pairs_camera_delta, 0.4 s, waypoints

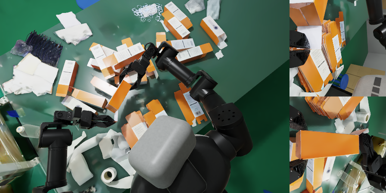R -112 -58 993, -59 74 32, -81 -55 -21, 60. L -163 133 900, 90 14 42, 2 93 -36, 1. Camera 1091, 0 -29 -96

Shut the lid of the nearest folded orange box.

R: position x=-2 y=+1 z=-2 rotation rx=+0.0 ry=-0.5 rz=-0.1 grip=-15 | L: position x=-2 y=-1 z=-2 rotation rx=+3.8 ry=-2.7 rz=-7.1 grip=+40
